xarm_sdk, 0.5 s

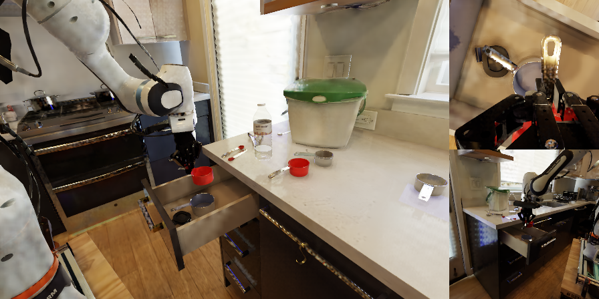R 463 96 1, -1 4 -100, 99 14 0, 14. Camera 80 -479 372, 64 65 -41, 69 -72 -8
arm.set_servo_cartesian([462.8, 95.6, 1.4, -179.9, -2.1, 97.8])
arm.set_gripper_position(138)

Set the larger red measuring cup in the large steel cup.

arm.set_servo_cartesian([464.4, 110.1, -72.4, -179.8, -11.0, 100.0])
arm.set_gripper_position(0)
